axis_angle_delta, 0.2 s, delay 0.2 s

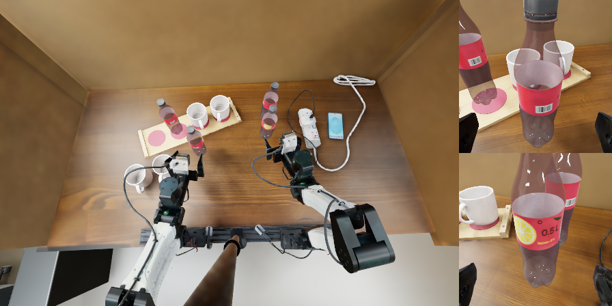R 389 -139 146, 91 32 -26, 33 -94 0, 93. L 304 211 171, 97 -12 -23, -13 -99 -1, 93. Camera 56 25 879, 34 4 -94, 1 -100 -4

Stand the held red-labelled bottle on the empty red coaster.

right position: 0.7 -0.1 1.3; rotation: 0.26 -0.94 -0.23 2.1; gripper: 9.4
left position: 0.0 0.0 0.2; rotation: -0.66 -0.39 0.64 0.9; gripper: 9.3
